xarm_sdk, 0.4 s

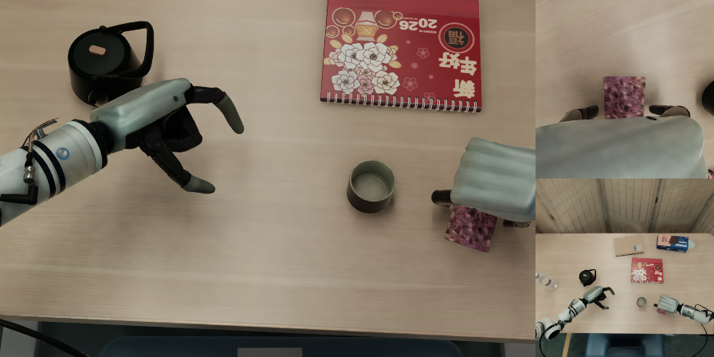R 344 -249 18, -5 1 -100, 31 95 -1, 64, tips -15 80 134, -25 135 147, -29 68 88, -42 76 75, -56 79 64. L 367 58 108, -30 -79 -53, 94 -35 0, 70, tips -12 79 135, 1 139 148, 13 72 90, 29 79 81, 45 83 69. Camera -1 4 847, 42 0 -91, 2 -100 1
right.set_servo_cartesian([344.4, -249.4, 17.9, -179.7, -3.2, 161.6])
right.set_gripper_position(526)
right.move_thumb(-15.1, 80.4, 133.6)
right.move_index(-24.7, 134.8, 146.6)
right.move_middle(-29.1, 68.2, 88.3)
right.move_ring(-41.7, 76.1, 74.5)
right.move_little(-56.0, 78.9, 64.2)
left.set_servo_cartesian([366.7, 57.6, 107.5, -179.8, 58.0, 69.6])
left.set_gripper_position(566)
left.move_thumb(-12.4, 78.6, 134.8)
left.move_index(1.1, 138.5, 147.9)
left.move_middle(13.1, 71.5, 90.1)
left.move_ring(28.8, 79.3, 81.0)
left.move_little(44.6, 83.3, 68.6)

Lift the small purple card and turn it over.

right.set_servo_cartesian([342.7, -249.5, 9.9, -179.7, -3.3, 161.5])
right.set_gripper_position(501)
left.set_servo_cartesian([366.6, 57.5, 107.8, -179.9, 58.0, 69.6])
left.set_gripper_position(545)
left.move_thumb(-12.3, 78.4, 135.0)
left.move_index(1.1, 138.8, 147.9)
